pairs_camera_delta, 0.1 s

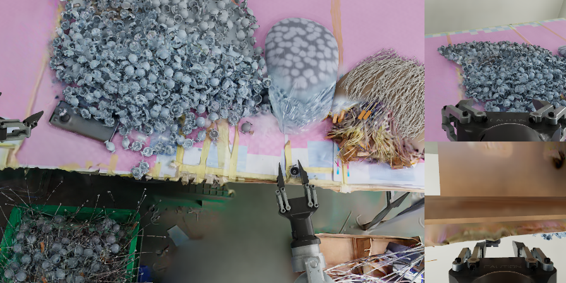R 183 57 1194, -16 -95 27, -99 15 -4, 45. L -383 -78 1018, 36 -46 82, 91 38 -18, 101. Camera 1156, 0 -36 -93

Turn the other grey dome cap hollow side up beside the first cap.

R: position x=-22 y=-21 z=-4 rotation rx=-3.0 ry=-0.5 rz=-3.5 grip=+4
